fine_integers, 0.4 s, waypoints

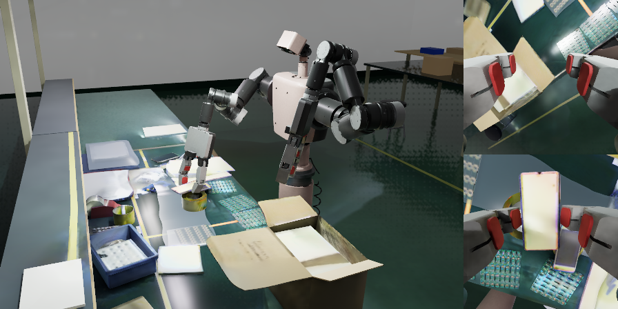R 494 -69 79, 29 10 -95, 33 -94 0, 69. L 299 457 314, 28 0 -96, -65 -74 -19, 105. Camera 908 1615 865, -32 -88 -34, -94 34 0
49421,-6935,7944,-30088,-5149,-4745,6891,29875,45675,31432,-28041,10882,-3993,10519

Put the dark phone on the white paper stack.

46429,-22383,8284,-30489,-3619,-4554,6826,29871,45699,31407,-28030,10880,-3985,10600
